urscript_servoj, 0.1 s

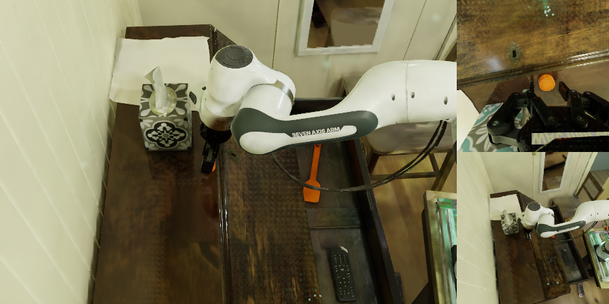R joints 1 26 -7 -82 5 119 -7, 739 -58 415, 18 1 -98, -1 100 0, 54. Camera 579 642 1374, 10 -61 -79, -99 -15 0
servoj([0.0153, 0.4507, -0.1274, -1.4285, 0.0897, 2.0786, -0.1261])
rq_move(99)

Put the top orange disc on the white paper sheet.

rq_move(213)
